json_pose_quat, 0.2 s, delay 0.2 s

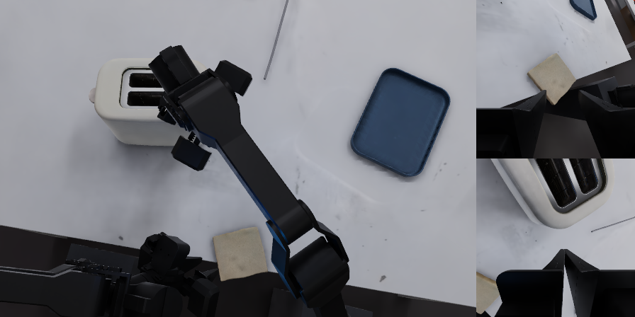R 351 62 184, 35 1 -94, 90 -30 33, 0. L 82 26 99, 42 -58 -70, -31 -81 49, 42. Camera 78 -39 917, 27 6 -96, 21 -98 0
{"right": {"position": [0.351, 0.062, 0.184], "rotation": [0.099, 0.792, 0.584, 0.147], "gripper": 0.000}, "left": {"position": [0.082, 0.026, 0.099], "rotation": [0.293, 0.917, -0.084, 0.257], "gripper": 0.042}}

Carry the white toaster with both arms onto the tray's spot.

{"right": {"position": [0.351, 0.061, 0.184]}, "left": {"position": [0.133, 0.047, 0.120], "rotation": [0.232, 0.915, -0.095, 0.314], "gripper": 0.043}}
